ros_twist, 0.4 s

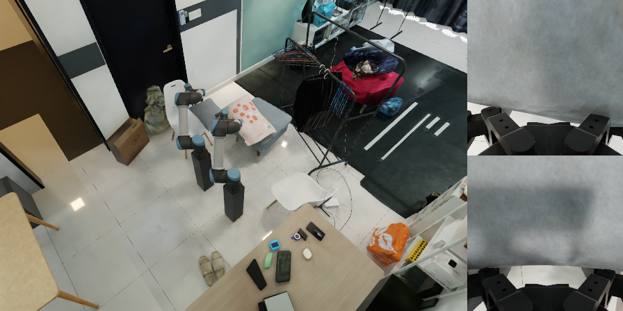R 385 399 612, 3 30 -95, 99 -11 -1, 85. L 423 822 574, 20 -42 -89, -98 0 -22, 85. Camera -817 -1176 2728, 39 45 -80, 75 -66 0

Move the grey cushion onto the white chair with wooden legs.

right_twist: {linear: {x: 0.010, y: -0.050, z: 0.011}, angular: {x: 0.00, y: 0.02, z: -0.05}}
right_gripper: {position: 0.085}
left_twist: {linear: {x: 0.030, y: -0.051, z: 0.006}, angular: {x: 0.00, y: -0.02, z: -0.05}}
left_gripper: {position: 0.085}
